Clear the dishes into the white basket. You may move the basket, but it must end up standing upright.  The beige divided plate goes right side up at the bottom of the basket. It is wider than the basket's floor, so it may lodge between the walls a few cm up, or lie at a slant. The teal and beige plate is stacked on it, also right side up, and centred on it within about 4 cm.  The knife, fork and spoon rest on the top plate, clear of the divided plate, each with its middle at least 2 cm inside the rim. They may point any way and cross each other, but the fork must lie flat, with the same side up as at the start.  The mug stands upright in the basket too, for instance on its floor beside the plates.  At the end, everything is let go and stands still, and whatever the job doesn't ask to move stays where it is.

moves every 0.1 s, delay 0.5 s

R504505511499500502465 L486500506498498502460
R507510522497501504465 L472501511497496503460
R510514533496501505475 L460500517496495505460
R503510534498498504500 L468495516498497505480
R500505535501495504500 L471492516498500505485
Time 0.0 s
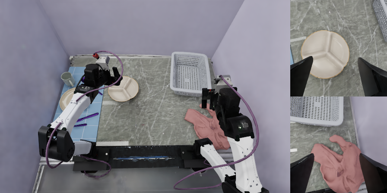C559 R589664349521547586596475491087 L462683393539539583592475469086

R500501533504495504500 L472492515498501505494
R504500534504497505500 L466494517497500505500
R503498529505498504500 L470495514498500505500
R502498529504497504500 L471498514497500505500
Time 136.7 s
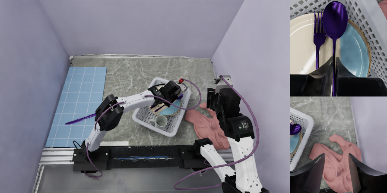C559 R589664349521547586596475490046 L546718370553573543558505419005

L499501500499500500514
L499501500500500500512
hold
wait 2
L500502500
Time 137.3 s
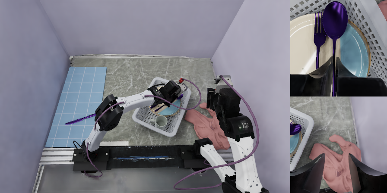C559 R589664349521547586596475490046 L546718370553573543558505419005

L500502500
L500502500
L493492496
L487482491
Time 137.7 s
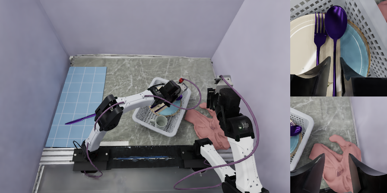C559 R589664349521547586596475490046 L546717370554573543558505419017

L479467487
L474454485
L465463487499501501500
L457480489497502503500
L450499491496503505500
L461510496496502506500
L461512498496502506500
L462508497497503504500
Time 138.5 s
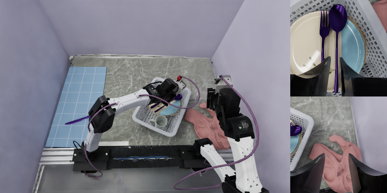C559 R589664349521547586596475490046 L542706367555571544558505419017

L454507496497504504500
L464503496498504503500
L464501499498504502500
L464506497498505502500
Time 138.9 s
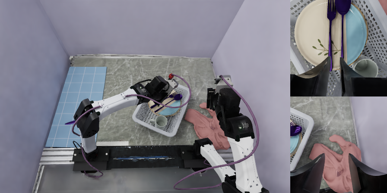C559 R589664349521547586596475490046 L529700364556572542557504418017

L456513494496505503500
L466512495497504503500
L466509497497504503500
L466510495497505503500
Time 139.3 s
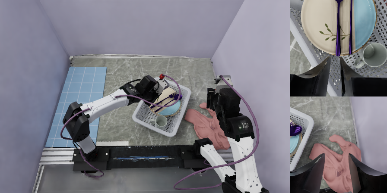C559 R589664349521547586596475490046 L517699362555573541556504417017

L457515493496506503500
L464514494496505503500
L465513494496505503500
L466513493496506503500
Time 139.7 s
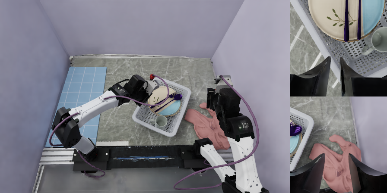C559 R589664349521547586596475490046 L505699361556573540555504417017

L459518491495507503500
L466517492495506503500
L466515492495506503500
L467516490495507502500
